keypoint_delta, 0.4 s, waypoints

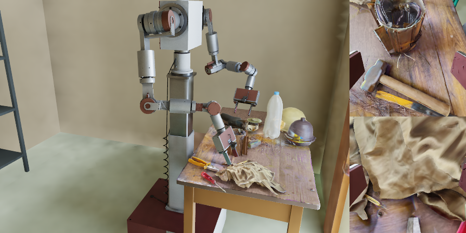R 307 774 1470, 39 90 -21, -55 4 -84, 84. L 438 664 1896, -30 77 -56, -89 -1 46, 84. Base. Camera 884, 0 34 94, 100 0 0

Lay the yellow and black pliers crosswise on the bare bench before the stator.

R402530587485513485460506504 L500500500500500500500500500 B500500500
